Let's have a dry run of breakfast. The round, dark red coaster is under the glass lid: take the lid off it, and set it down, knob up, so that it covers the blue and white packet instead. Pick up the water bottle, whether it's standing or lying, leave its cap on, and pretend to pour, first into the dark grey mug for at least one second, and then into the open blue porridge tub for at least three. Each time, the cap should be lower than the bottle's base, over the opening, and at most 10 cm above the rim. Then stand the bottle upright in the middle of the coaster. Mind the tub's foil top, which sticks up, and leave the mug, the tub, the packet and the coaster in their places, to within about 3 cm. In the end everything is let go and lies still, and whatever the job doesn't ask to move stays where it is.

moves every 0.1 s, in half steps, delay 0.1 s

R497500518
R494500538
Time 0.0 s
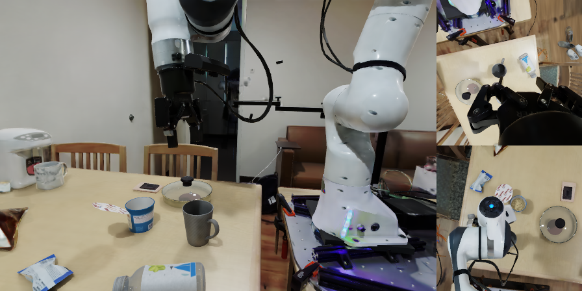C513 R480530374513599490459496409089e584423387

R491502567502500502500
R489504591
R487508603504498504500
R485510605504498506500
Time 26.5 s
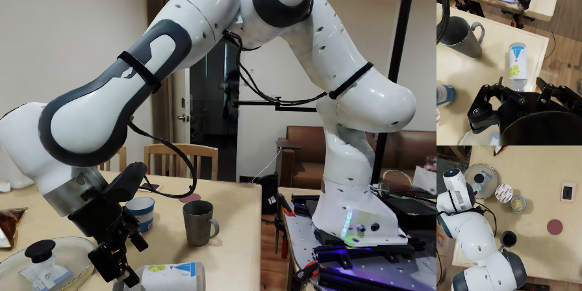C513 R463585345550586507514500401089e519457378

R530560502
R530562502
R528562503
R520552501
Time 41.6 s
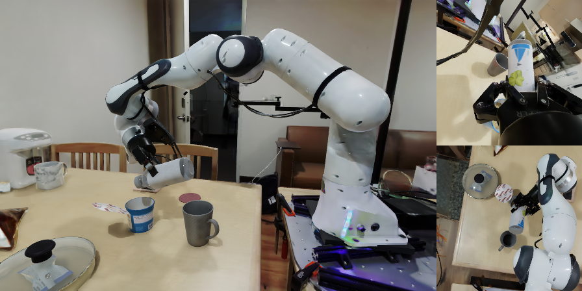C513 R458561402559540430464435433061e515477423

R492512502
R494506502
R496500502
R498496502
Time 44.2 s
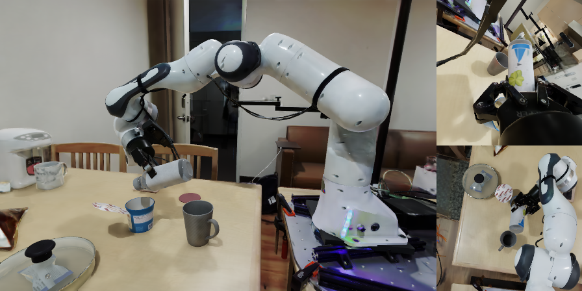C513 R457562403559539430464435433061e514479423

R498504500
R498504500
R498504500
R498504500
R498504500
R498504500
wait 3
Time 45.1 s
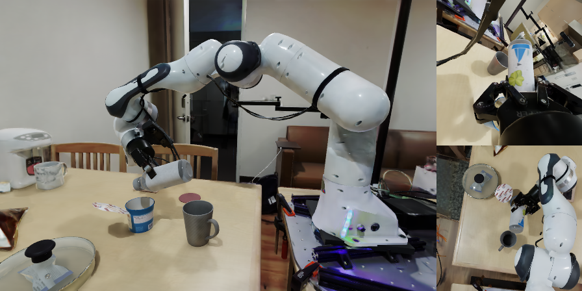C513 R457562403559540430464435433061e514479423

R502498508497496510490
R503496516493494520490
R507492528490490535490
R512486535488488545490
R518482543487488551490
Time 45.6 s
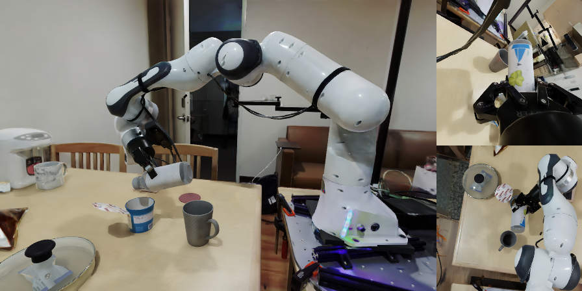C513 R456563405556545431476429434061e516475424

R522478547485486553490
R524478547483486553490
R526482545483484553490
R524486543483484553490
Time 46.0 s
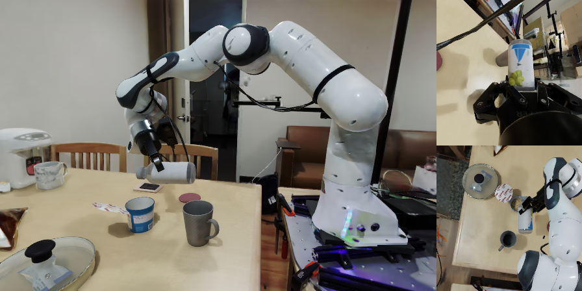C513 R458561414548555431500422438061e521466425

R524488541483484553490
R524488541483484555490
R522490543483484555490
R522490543485486555490
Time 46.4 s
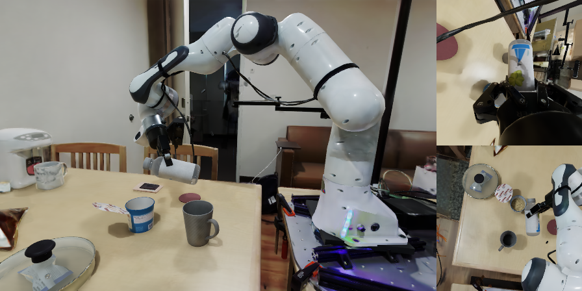C513 R460561422538561430526421445061e528459428

R520490543485486555490
R518492543483486555490
R514492541481486557490
R510494540481486557490
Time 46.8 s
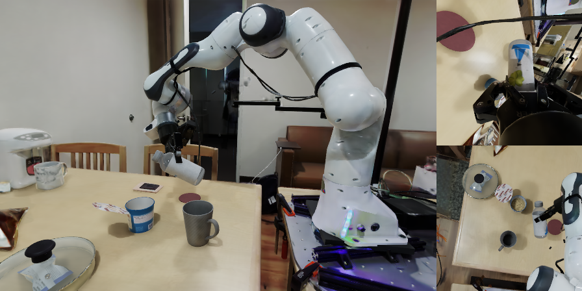C513 R464562431527566430550428452061e534454431

R506494538481488557490
R504494536481488559490
R502494536481488559490
R502496536481488559490
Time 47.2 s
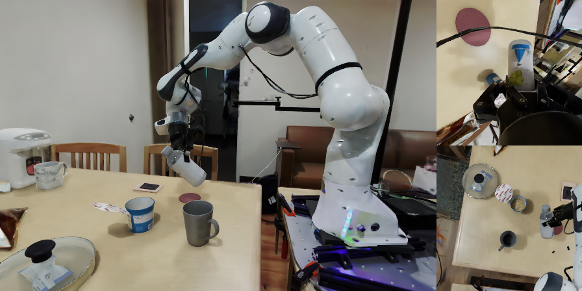C513 R466563439516566427571441462061e540452434

R500498536479488559490
R498500534479488559490
R496504534479488559490
R490510533481488559490
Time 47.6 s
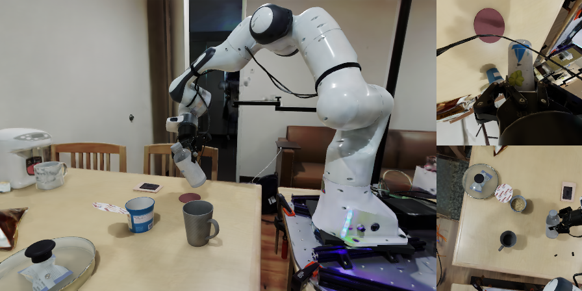C513 R470564445505563423587460472061e544452439

R486514531479488561490
R483518529479488561490
R481522529479488561490
R479524529481492551490
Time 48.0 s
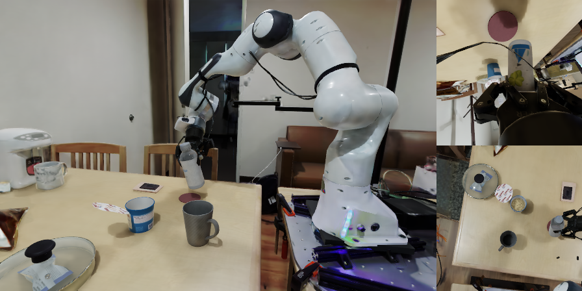C513 R472567450495558418597483482061e547455444

R475524529482494543490
R469516526486498531490
R467512522489500521490
R465510518491502514490
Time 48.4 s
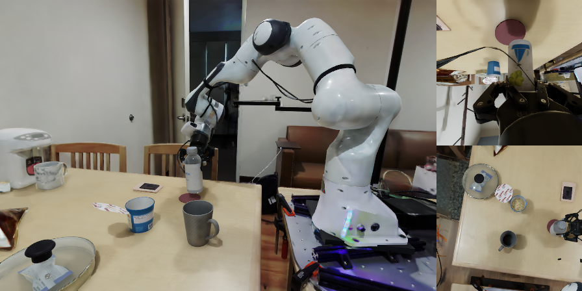C513 R474572453491553416599495486061e549459449

R467506516491502513490
R469506514493502510490
R471508512493502510490
R473510511493502510490
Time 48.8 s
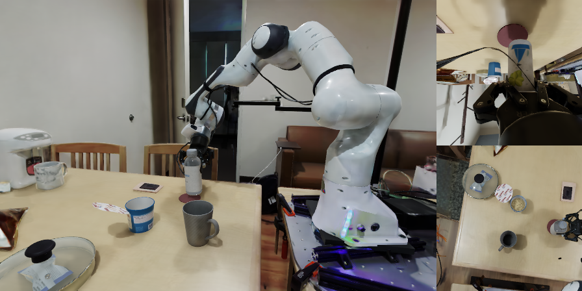C513 R473574454490553416599496486061e548461450

R473512511493502510490
R473510511493502510490
R473508511494502508490
R473504511494502508490
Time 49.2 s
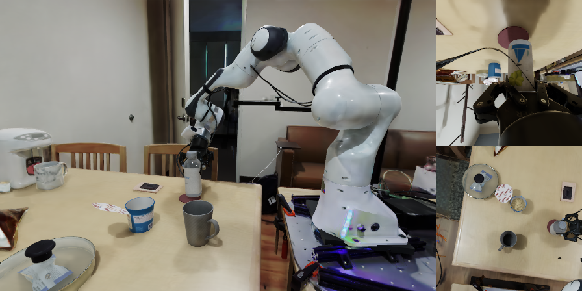C513 R473576454490552415599496486061e548462451

R473500511494502508490
R475498511494502508490
R475498511494502508490
R475498511494502508490
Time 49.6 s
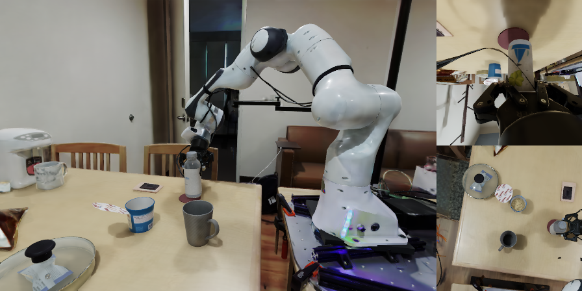C513 R472576454490552415599497486061e548463452

R476498509494502508490
R484496507494502506490
R490494503496502504490
R498492500
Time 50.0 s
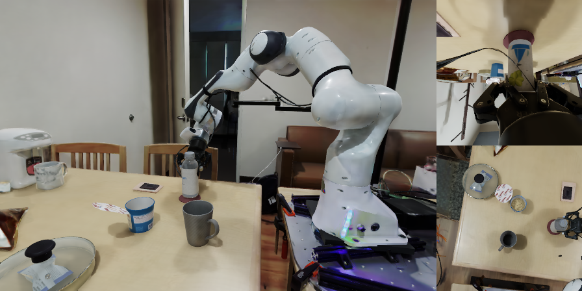C513 R469577455487551415599500485061e548465453

R502492496
R504492496
R504494496
R504496496
